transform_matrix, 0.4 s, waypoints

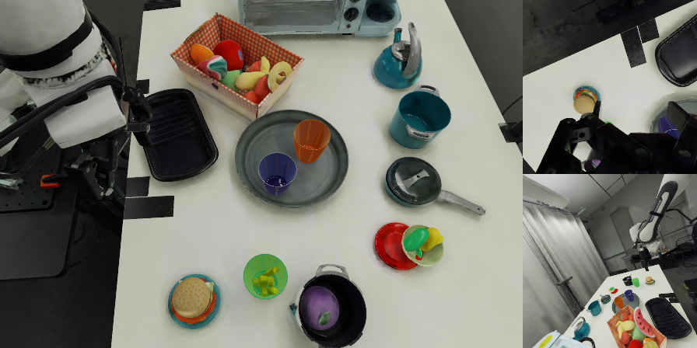R 387 -211 240, 1 -9 -100, 38 92 -8, 88. Camera 559 -465 692, 4 45 -89, 100 -9 0
matrix: -0.925 0.380 0.006 0.387 0.378 0.921 -0.091 -0.211 -0.040 -0.082 -0.996 0.240; gripper: 0.088

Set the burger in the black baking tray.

matrix: -0.795 0.606 -0.006 0.431 0.606 0.795 -0.010 -0.351 -0.001 -0.012 -1.000 0.144
